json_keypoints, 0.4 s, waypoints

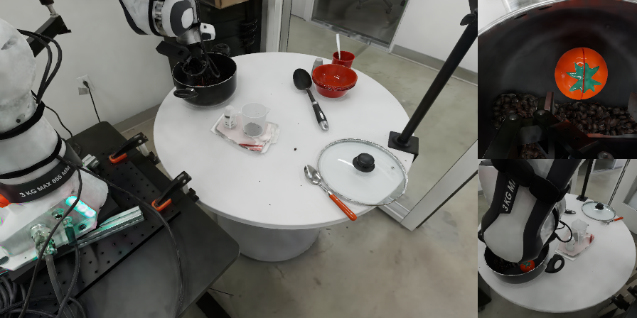R 550 267 62, 3 2 -100, -11 99 1, 76. Camera 49 -466 604, 45 48 -76, 69 -72 -4
{"arm": {"points": [546.3, 264.6, 182.3, 554.9, 218.9, 61.8, 544.5, 314.2, 63.0]}}

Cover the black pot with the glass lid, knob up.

{"arm": {"points": [536.6, 259.8, 275.9, 540.8, 215.4, 155.8, 531.1, 304.5, 156.0]}}
